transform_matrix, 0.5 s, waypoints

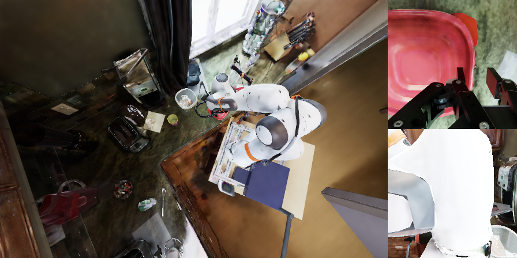R 307 -286 43, 1 0 -100, 95 -31 1, 34. Camera 286 182 988, 8 -21 -97, -92 -38 0
matrix: 0.310 0.951 0.006 0.307 0.951 -0.310 -0.004 -0.286 -0.002 0.007 -1.000 0.043; gripper: 0.034

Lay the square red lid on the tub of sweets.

matrix: 0.292 0.957 0.003 0.309 0.957 -0.292 0.001 -0.289 0.002 0.002 -1.000 0.007; gripper: 0.035
